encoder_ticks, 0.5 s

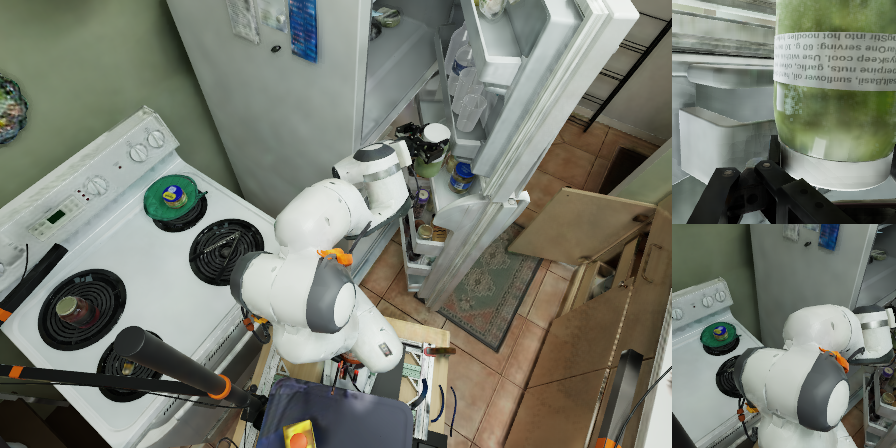R joints -40 -34 36 -146 -106 149 131, 545 -107 381, 73 -68 -10, 68 73 -5, 74. Camera -249 -5 1138, 50 12 -86, 24 -97 0
1595,1661,2456,389,847,3742,3535,74

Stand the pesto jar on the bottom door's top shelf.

1591,1672,2407,365,695,3749,3650,34
